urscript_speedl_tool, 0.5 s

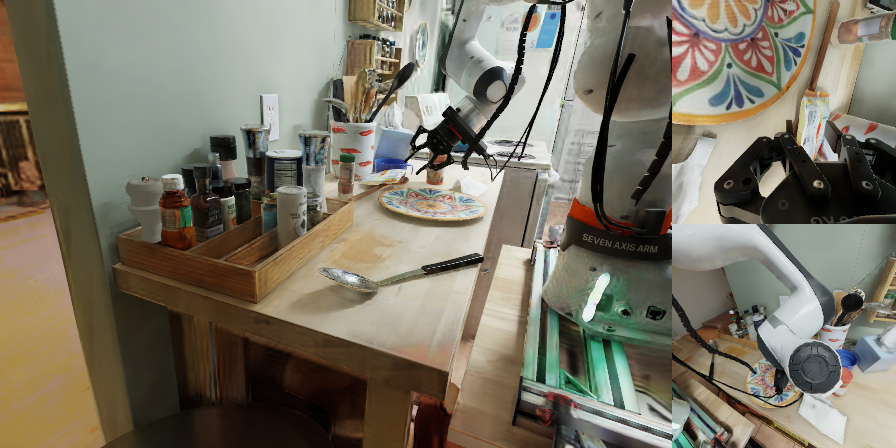R 227 218 1079, -66 74 12, -72 -67 18, 44. Camera 293, 1 35 94, 100 -3 0

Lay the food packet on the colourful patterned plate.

speedl(in_tool([0.002, -0.018, 0.024, -0.09, -0.11, 0.09]), a=5)
rq_move(128)
